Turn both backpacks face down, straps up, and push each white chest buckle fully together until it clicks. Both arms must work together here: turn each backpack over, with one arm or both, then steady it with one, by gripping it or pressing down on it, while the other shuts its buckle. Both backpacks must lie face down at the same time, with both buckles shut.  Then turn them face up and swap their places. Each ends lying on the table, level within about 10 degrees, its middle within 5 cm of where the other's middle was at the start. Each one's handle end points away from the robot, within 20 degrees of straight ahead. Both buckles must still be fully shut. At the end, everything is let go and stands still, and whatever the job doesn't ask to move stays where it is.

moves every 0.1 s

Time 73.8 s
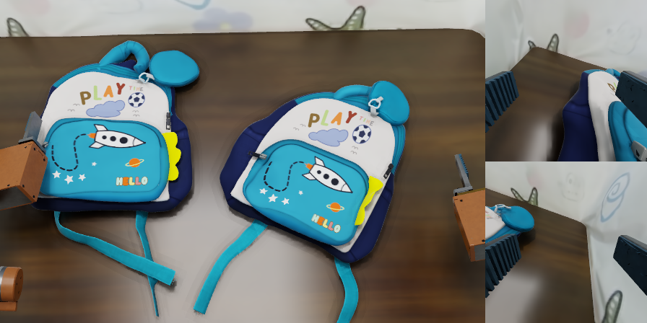C568 R600705337497536593594470514088e626702197 L405716354498534594595472512088e416714209

R479503508496496502500 L501495492500498497500
R457505516491493504500 L504490486501495494500
R448501521490492503500 L505489482501494492500
R500500500500500500500 L500500500500500500500
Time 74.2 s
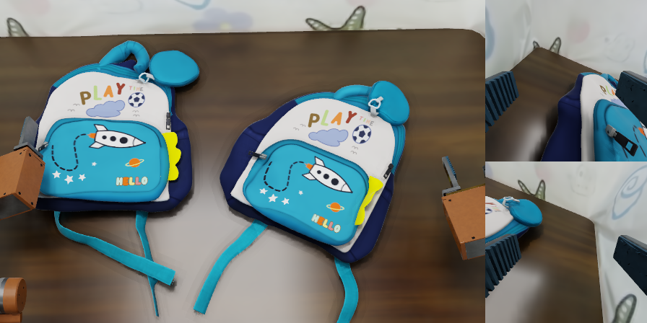C568 R595708339494542591593470520088e626704201 L406713349495533594592465517088e423712205

R500500500500500500500 L500500500500500500500
R502498498 L502496496
R500500498 L502498498
hold
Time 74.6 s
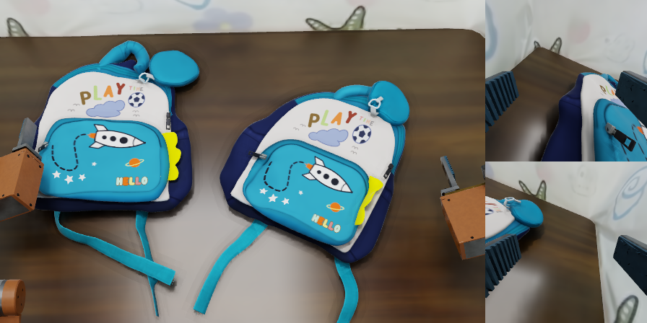C568 R595708338494541591593470520088e625705202 L405712348495533594591464518088e425711204

L501499501
R486496499498501502500 L505494485500495493500
R473492498497503504500 L509489469501489486500
R461492499494503505500 L511492463501488482500
R454495498491502506500 L513497462501489481500
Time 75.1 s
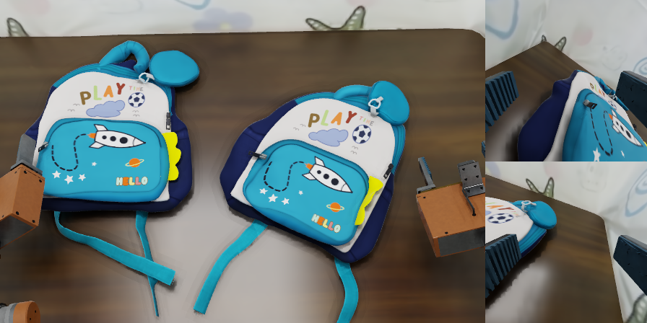C568 R583707337495549587595476519088e609710209 L409709336488533594579445529088e443704195

R448497497487501507500 L516505465501490480500
R444502495483500507500 L519514468501492478500
R440503495482501507500 L523517475501495478500e510475469
R437503495482502507500 L527521481500498478500e495483473
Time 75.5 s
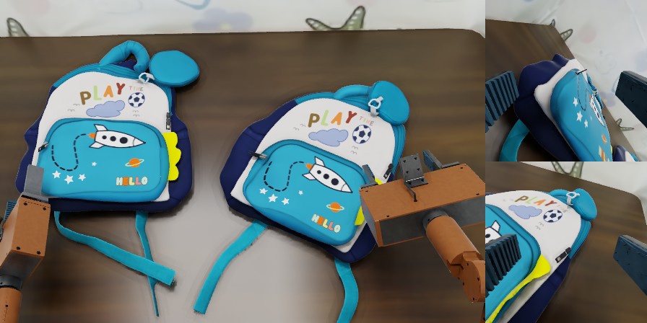C568 R560710334493570571597488521088e578714226 L418713324489533594553422534088e456692182

R437501494484505507500 L530513487499500478500
R438499493486507506500 L530505489499501478500
R443504493488507505500 L530500491499501478500
R448508494491506504500 L529498493497501479500
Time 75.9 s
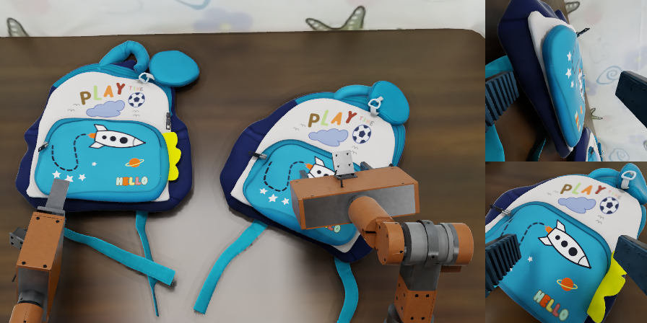C568 R536712330495583556599497513088e552706234 L431716320502536593524409534088e455688176

R459513495494503503500e487494501 L528495494497500480500
R468516496497501502500e504502501 L528493495497500481500e495498494
R485509499 L516496497498501490500e489502495
R497502499 L504499500
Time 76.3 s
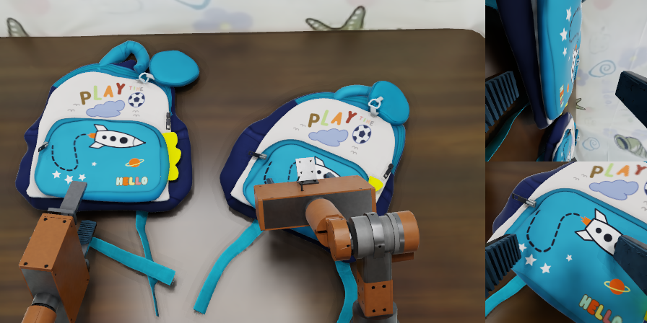C568 R526717329495585552599500511088e550705234 L440714318511537592504407537088e455686174

hold
hold
hold
R499501500
R499503500
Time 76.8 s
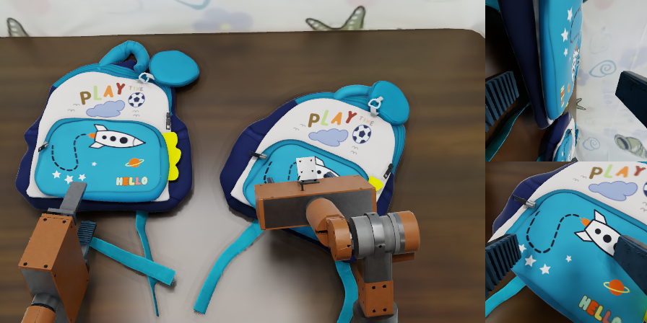C568 R526717329495585553599500511088e550705234 L440714318511538592504407537088e455686174

R500504499
R500504499e513507505
R500504500e514508507
R501504501
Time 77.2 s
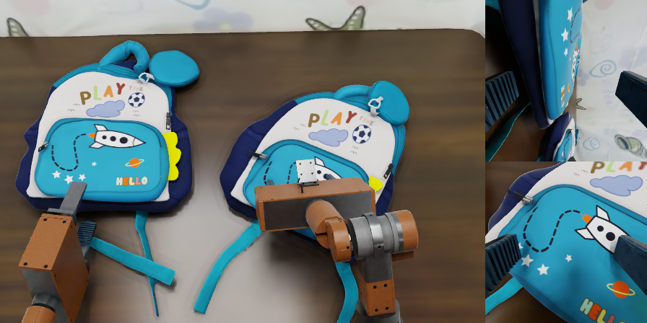C568 R526719329494585553599500511088e554707235 L440714318511538592504407537088e455686174

R500504500
R500504500
R500504500e509504502
R500504499e509504503
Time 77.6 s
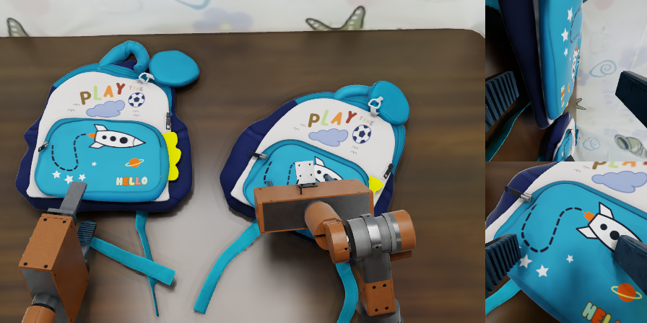C568 R526721329495585553599500510088e555708236 L440714318511538592504407537088e455686174

R501504500
R500505500
R500504500
R500504499
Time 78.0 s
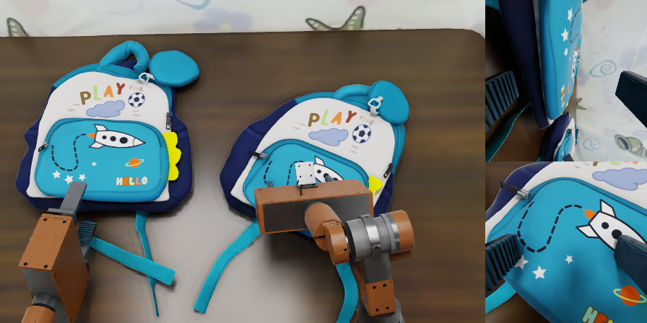C568 R526722329495584553599500511088e557709236 L440714318511538592504407537088e455686174

R500505499
R500500500
R500500500
hold
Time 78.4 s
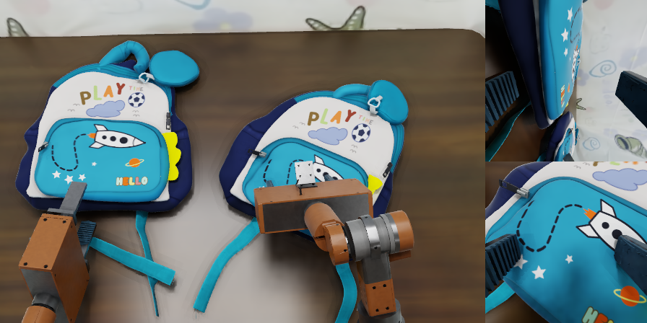C568 R526722330494584554599500511088e557709235 L440714318511538592504407537088e455686174

R500500499
R500499499
R500499499
hold
hold
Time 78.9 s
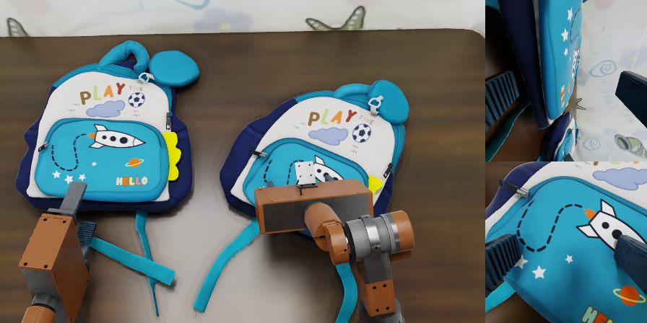C568 R526722329495584553599499511088e557709235 L440714318511538592504407537088e455686174

R499502499
hold
hold
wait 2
R506500498500496500500
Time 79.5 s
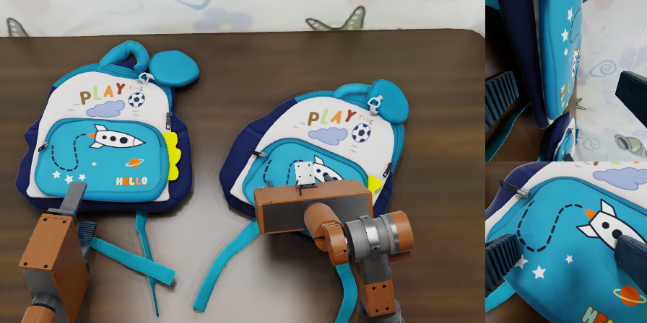C568 R526723329494584554599500511088e557709235 L440714318511538592504407537088e455686174

R512500496500492499500
R514501496500491499500
R510501498500495500500
R510501498500495499500
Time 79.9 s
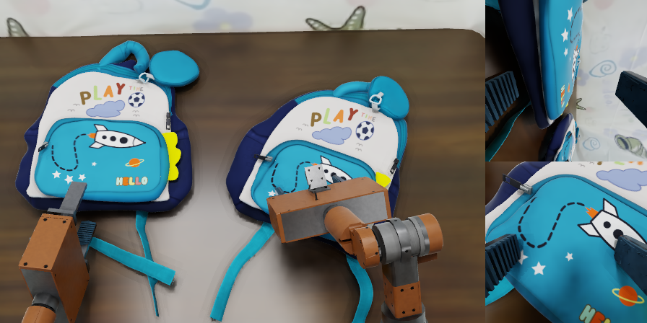C568 R530723328488584552597499524088e564712236 L440714318511538592504407537088e455686174

R512501497500493499500
R515500497500492500500
R515500497500492500500
R515501497500493499500
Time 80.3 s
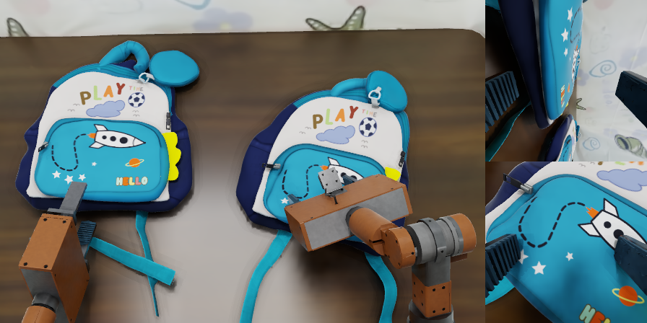C568 R535723326481584550593499536088e572714237 L440714318511538592504407537088e455686174

R513501498500494499500
R512501498500495500500
R511501498500496500500
R510501499500496500500
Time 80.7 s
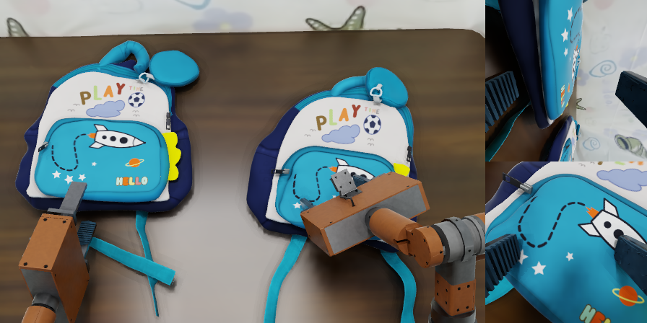C568 R539723326478584549590498543088e577715238 L440714318511538592504407537088e455686174

R508501498500496500500
R508500498500497500500
R507500499500497500500
R506501499500497500500
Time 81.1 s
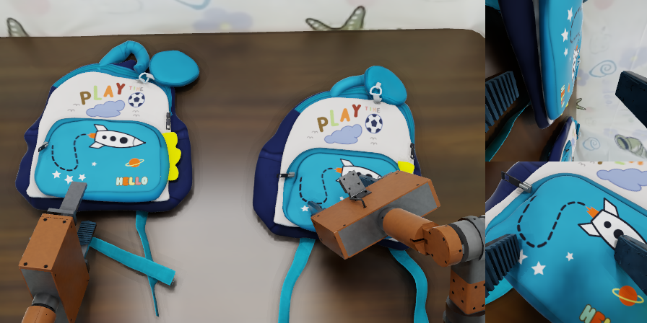C568 R542723325474584548587499549088e581716238 L440714318511538592504407537088e455686174

R506501499499497500500
R506501499
R505501499500498499500
R505500499
